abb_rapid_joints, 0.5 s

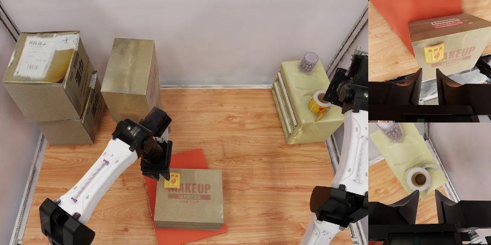R joints -16 124 144 -64 8 6, 502 -471 289, 65 -33 -69, -44 -90 3, 36. L joints -32 109 108 -78 10 -29, 284 67 189, 6 -25 -97, -9 -97 24, 28. Camera -6 -5 1027, 49 1 -87, 0 -100 -1
T_ROB_R: MoveAbsJ [-16.0,123.7,143.6,-63.6,7.8,6.2], vmax, fine, tool0;
T_ROB_R: g_MoveTo 36.1;
T_ROB_L: MoveAbsJ [-32.4,108.8,108.0,-78.3,10.3,-28.7], vmax, fine, tool0;
T_ROB_L: g_MoveTo 27.7;

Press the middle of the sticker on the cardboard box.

T_ROB_R: MoveAbsJ [-15.7,123.6,143.5,-64.5,8.9,6.7], vmax, fine, tool0;
T_ROB_R: g_MoveTo 37.6;
T_ROB_L: MoveAbsJ [-39.8,113.0,114.1,-81.2,-2.8,-28.2], vmax, fine, tool0;
T_ROB_L: g_MoveTo 0.0;
